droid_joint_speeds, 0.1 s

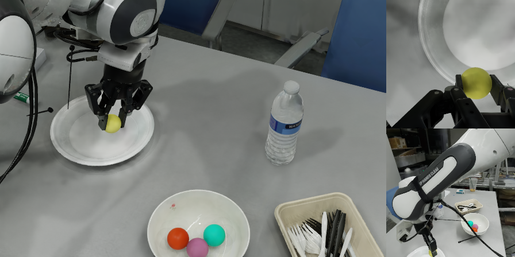R joints 21 46 -3 -83 15 113 121, 605 241 90, -30 10 -95, 88 -34 -32, 39. Camera 105 -353 835, 56 43 -71, 61 -79 0

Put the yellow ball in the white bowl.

[-0.01, 0.00, 0.02, 0.00, -0.01, 0.00, 0.01, 0.57]
